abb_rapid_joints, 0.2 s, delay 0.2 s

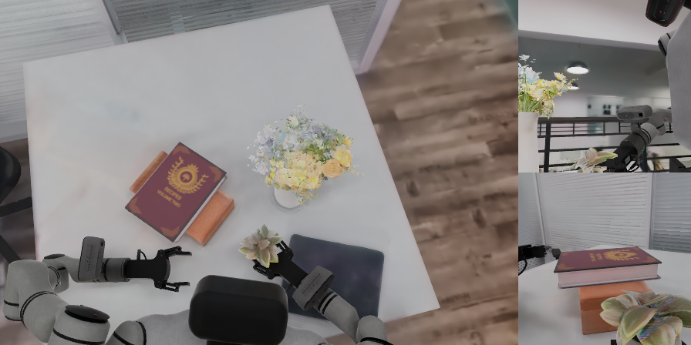R joints -27 100 -125 -104 -71 -32 77, 245 -45 96, 55 76 -34, 80 -59 -2, 62. L joints -15 -88 167 36 169 -107 -203, 169 136 175, 10 -98 17, -99 -10 0, 64. Camera 32 -36 1234, 35 2 -94, 11 -99 2
T_ROB_R: MoveAbsJ [-26.6,100.4,-124.7,-103.6,-71.3,-32.0,77.3], vmax, fine, tool0;
T_ROB_R: g_MoveTo 61.8;
T_ROB_L: MoveAbsJ [-14.6,-87.6,166.6,35.6,169.5,-107.2,-203.3], vmax, fine, tool0;
T_ROB_L: g_MoveTo 64.1;

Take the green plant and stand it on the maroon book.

T_ROB_R: MoveAbsJ [-11.9,90.0,-124.6,-109.3,-71.9,-38.5,89.7], vmax, fine, tool0;
T_ROB_R: g_MoveTo 20.5;
T_ROB_L: g_MoveTo 63.8;
